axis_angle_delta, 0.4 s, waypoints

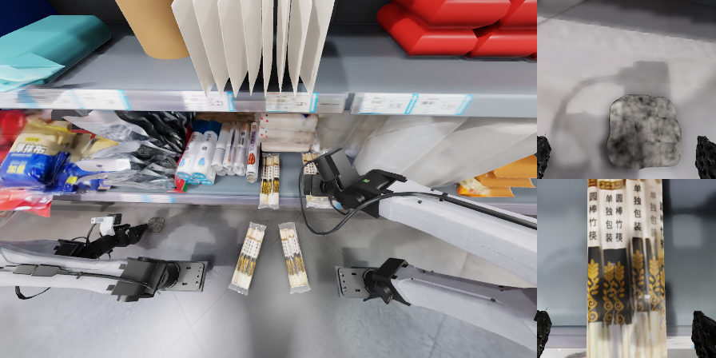R 295 -170 266, 56 -1 -83, -1 -100 0, 93. L 165 590 70, 71 -13 -69, 0 -98 18, 93. Camera 36 5 740, 50 2 -87, 3 -100 0

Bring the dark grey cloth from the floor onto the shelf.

right position: 1.3 -0.2 -1.5; rotation: -0.16 0.01 0.99 0.6; gripper: 8.5
left position: 0.7 0.5 -1.5; rotation: -0.37 0.32 -0.87 1.5; gripper: 5.3
